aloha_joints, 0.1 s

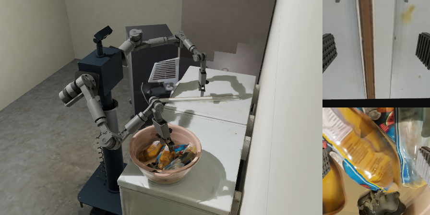R joints -47 59 82 -102 56 114 -10, 518 -313 155, 21 7 -97, 78 -61 13, 81. L joints 12 40 -4 -79 -98 71 -62, 531 484 59, 1 0 -100, 40 -92 0, 79. Camera 903 -1476 1269, -28 78 -56, 94 34 0
[0.205, 0.693, -0.061, -1.371, -1.710, 1.233, -1.085, 0.98, -0.828, 1.038, 1.436, -1.787, 0.983, 1.988, -0.171, 1.00]

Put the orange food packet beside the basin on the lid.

[0.205, 0.693, -0.061, -1.371, -1.710, 1.233, -1.085, 1.00, -0.799, 0.937, 1.239, -1.777, 1.169, 1.818, -0.230, 1.00]
